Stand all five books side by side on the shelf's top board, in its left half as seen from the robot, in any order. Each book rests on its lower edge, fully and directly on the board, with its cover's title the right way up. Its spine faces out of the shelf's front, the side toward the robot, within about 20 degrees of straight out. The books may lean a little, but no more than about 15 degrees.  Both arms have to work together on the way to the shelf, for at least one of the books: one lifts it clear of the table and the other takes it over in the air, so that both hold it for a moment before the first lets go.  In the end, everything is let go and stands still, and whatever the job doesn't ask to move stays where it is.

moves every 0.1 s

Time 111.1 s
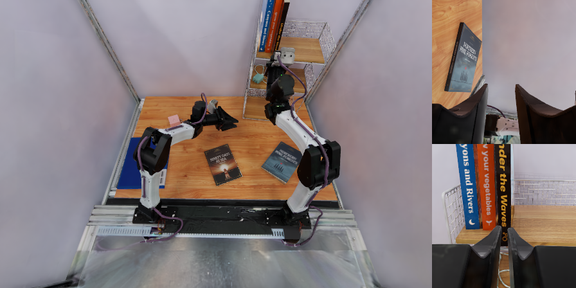C559 R560603416512455589599499486006 L525674382594520528519402507027

R501489494503500501500
R502492496
R502498505
R502502514
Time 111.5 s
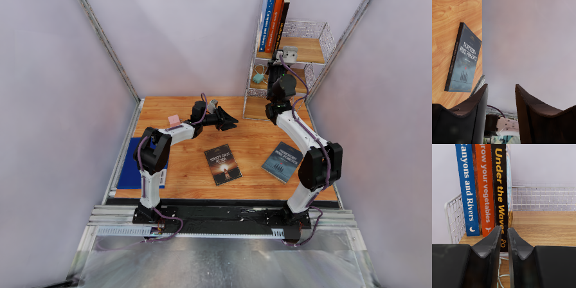C559 R561600414512453587599500486006 L525674382594520528519402507027

R503502524
R504503531
R503509533
R504517535495500498500
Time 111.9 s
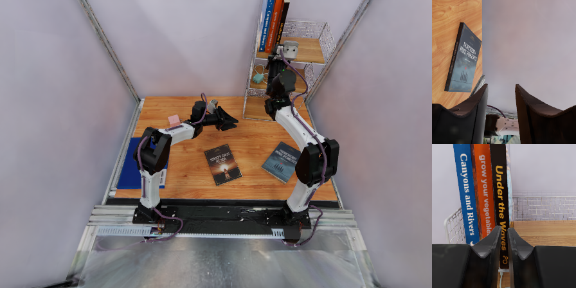C559 R561596418513450585599501485006 L525674382594520528519402507027

R504519533495499498500
R503515530496499499500
R502515527496498499500
R502516524495498499500
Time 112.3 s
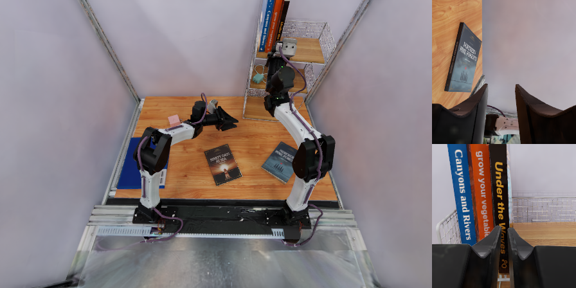C559 R561596422514449585599501485006 L525674382594520528518402507027

R502517523495498499500
R502517524495498499500
R503517526495498499500
R503519527495498499500
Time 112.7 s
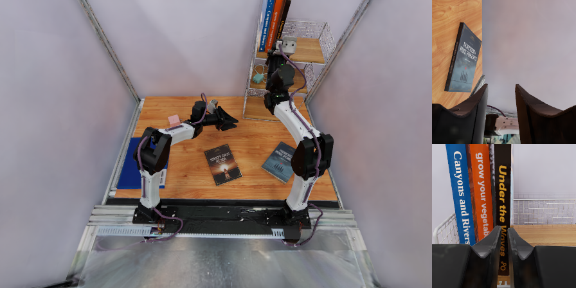C559 R562595424514449585599501485006 L525674382594520528518402507027

R503520524495498499500
R502521521494498499500
R502520519494498499500
R502520518494498500500
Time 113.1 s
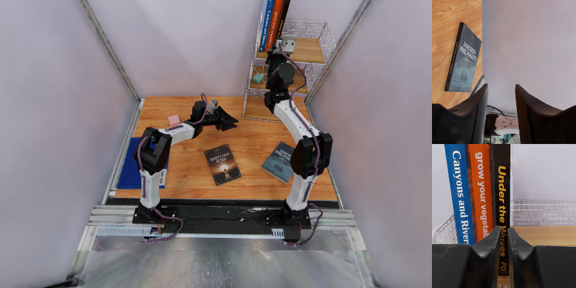C559 R562595425513449585599500485006 L525674382594520528518402507027

R502520518495499500500
R502520518495499500500
R502520517495499499500
R501518513495499499500
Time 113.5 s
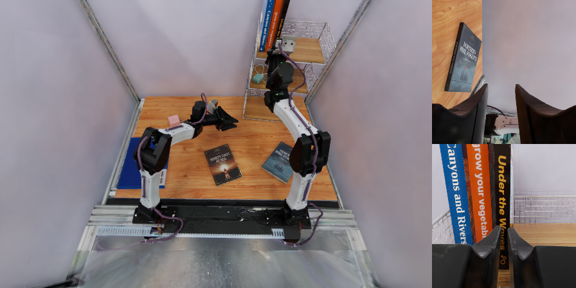C559 R562599429513452587599500486006 L525674382594520528518402507027

R500511507497499499500
hold
R499495497
R500494497
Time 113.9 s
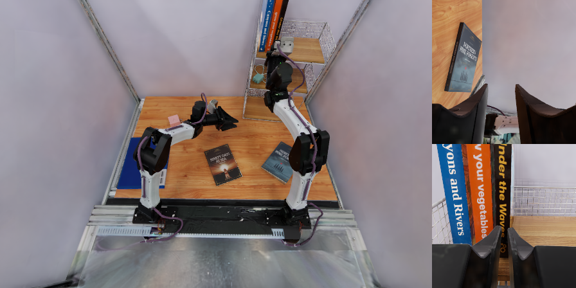C559 R562602431512454588599499486006 L525674382594520528518402507027

R500494497
R500494497
R500494497
R500495497
R500495497
R500495497
R500495497
R500495497
R500495497
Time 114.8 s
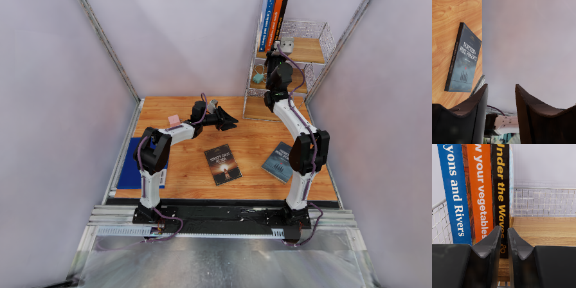C559 R562601431512454588599499486006 L525674382594520528518402507027

R500496498
R500497498
R500498498
R500498498
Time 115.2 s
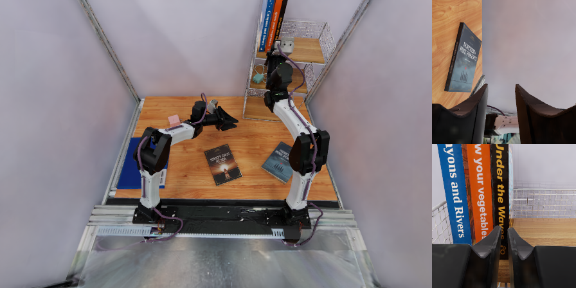C559 R562601430512453588599499486006 L525674382594520528518402507027

R500498499
R501499499
R499499485
R497499471
R497502459498500501500
R497498452
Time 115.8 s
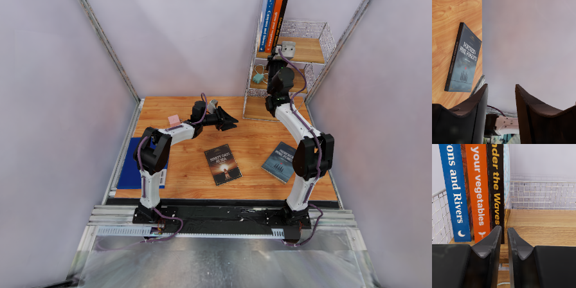C559 R563603424512456589599499486006 L525674382594520528518402507027

R501503456496500502494
R507515464492500502494
R514531474486500503500
R517545480481499503500
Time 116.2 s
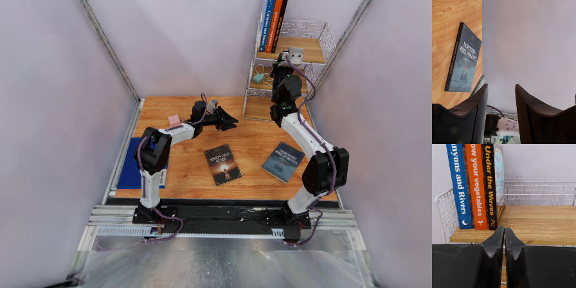C559 R564602411512458590599500487000 L525674382594520528518402507027

R519554484478499503500
R522557484476499503500
R522557484476498504500
R520557483476497504500
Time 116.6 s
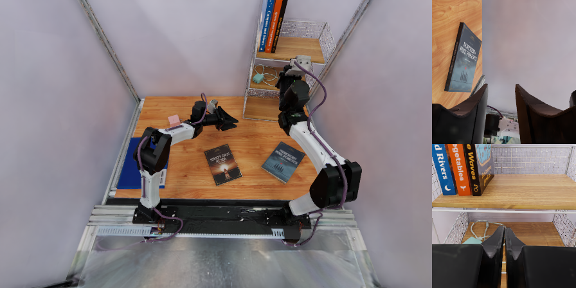C559 R571612404513474596599501487000 L525674382594520528518402507027

R519558482476497504500
R519559481476497504500
R518561481476497504500
R518561480475497504500
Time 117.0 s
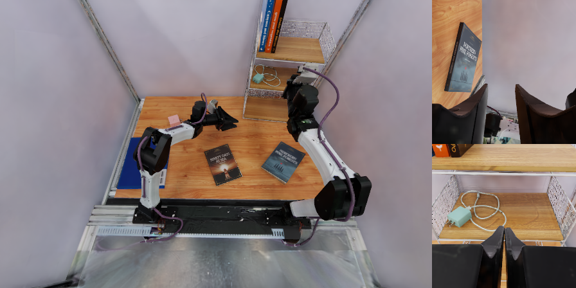C559 R578623398513491599599502487000 L525674382594520528518402507027

R518561479475497504500
R518560478475497505500
R518560476476496505500
R517561476476496505500
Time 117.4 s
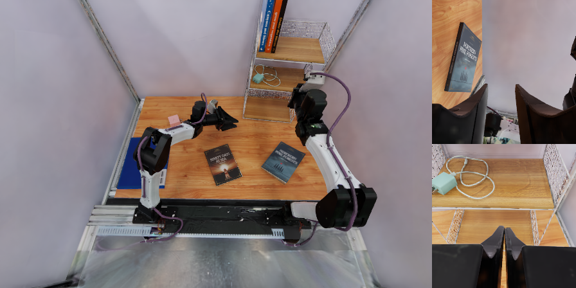C559 R585634391512510599599503488000 L525674382594520528518402507027

R517561475476496505500
R516559475476497505500
R516559474476497506500
R516558472476497506500
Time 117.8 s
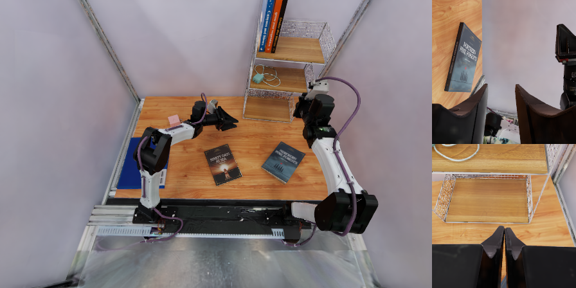C559 R591644386510525596599504489000 L525674382594520528518402507027

R516558471476497506500
R516557470476496505500
R515556470476496505500
R515556470476495504500
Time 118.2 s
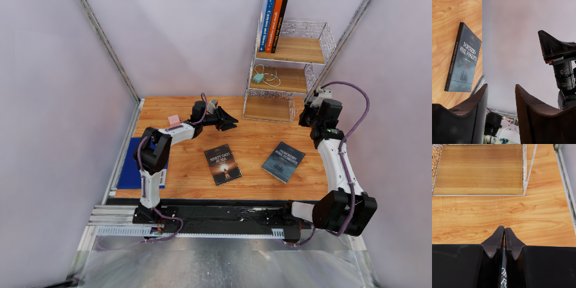C559 R599656378508544589599507488000 L525674382594520528518402507027

R515557470476495504500 L502503499500500501500
R515559470475495505500 L503506497500501503500
R515562470475495505500 L508516491500502507500
R514563469474495506500 L511526487500504511500
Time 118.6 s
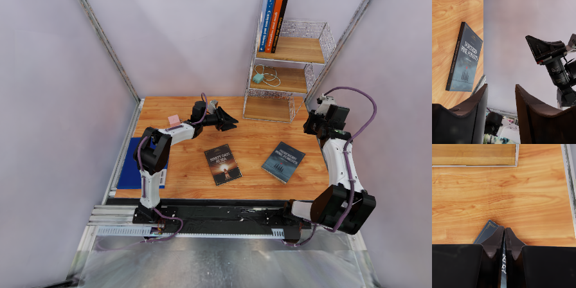C559 R605667371505559581599508488000 L525675381594521527520402507027

R514561469475495506500 L516536482501506516500
R514559468475495506500 L519542479501507518500
R514557468475495506500 L519545480502507520500
R514555468476495506500 L518548483502507521500
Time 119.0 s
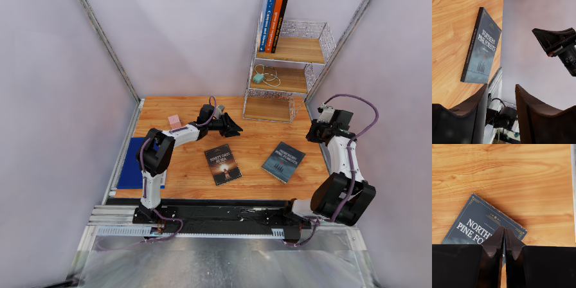C559 R612680363502573568599509487000 L531682374592533520533406503027

R513552468477495506500 L517554484501506522500
R514548469478495506500 L516559484500506523500
R513543471479495506500 L513557484500506521500
R511538474481496506500 L510550486500505519500
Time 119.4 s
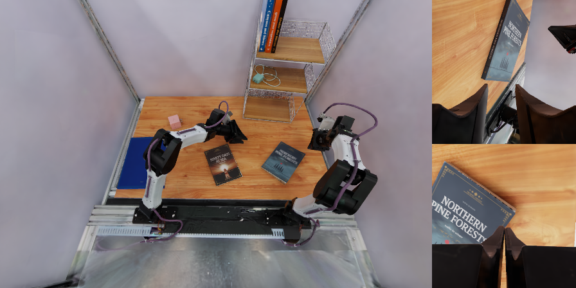C559 R617693356498585553599510487000 L536694368586548515549413500027

R508530478484496505500 L507542490500504516500
R504521483489496504500 L503531496500502512500
R503518485490497504500 L502524500500502509500
R503517486490498504500 L500520501500501507500
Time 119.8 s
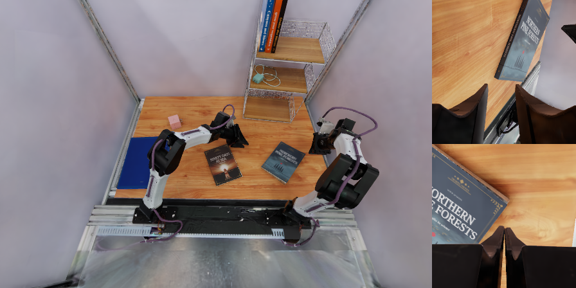C559 R619697352496589546599511488000 L538699365582555513556417498027

R504518486490498504500 L501518501500501506500
R503518486490498504500 L501517501500501505500
R502516486490499504500 L501517500500501505500
R502515486491499503500 L502516500500501504500
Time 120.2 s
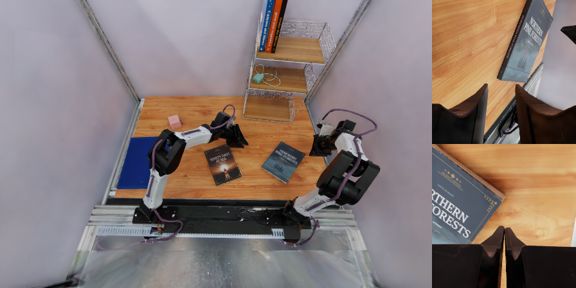C559 R621701351494591542599512489000 L537700365581557513557418497027

R503514487491499503500 L502517500499501504500
R503515486491499503500 L502517500499502504500
R501514487491500504500 L502516500499501504500
R499512488492500503500 L502516500499501504500
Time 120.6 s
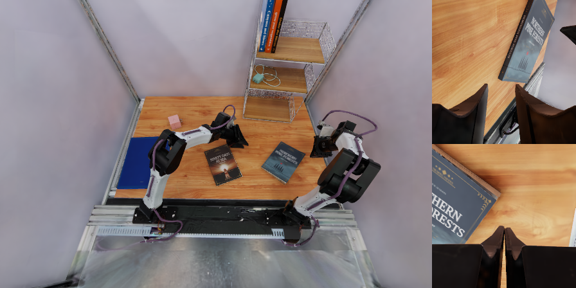C559 R622702349494592539599512489000 L537700365581557513558418497027

R498509490494500503500 L502514500499501504500
R498508491494499503500 L502514500499501504500
R498508491494499503500 L501513500499501503500
R498508491494500503500 L499510499
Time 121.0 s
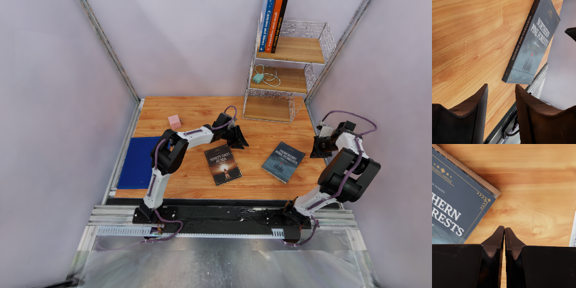C559 R622703349493593537599512489000 L538703365580559512560420498027

R498507492495500503500 L499504500
R498505493497500502500
R499502496 L500498501
L500498501
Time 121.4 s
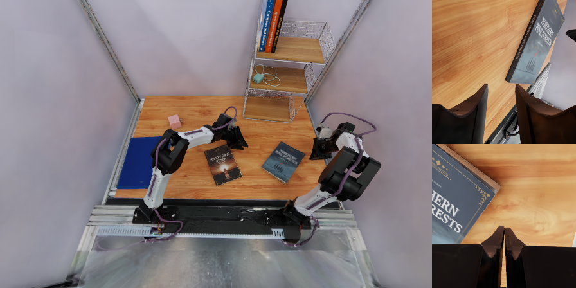C559 R622705347491594534598514488000 L538704365579560511561421498027

L500498501
L500498501
L500498501
hold
hold
L501498500
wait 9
R497511500
R494522499
R493528500
